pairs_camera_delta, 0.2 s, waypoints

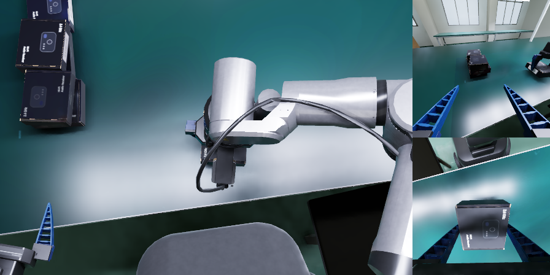R 38 1 1007, 0 21 98, -100 -6 2, 93. L -339 124 881, 15 -88 44, 99 15 -4, 101. Camera 1037, 0 -21 -98

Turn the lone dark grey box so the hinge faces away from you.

R: position x=+4 y=-1 z=-2 rotation rx=+0.0 ry=+5.1 rz=+23.5 grip=-6
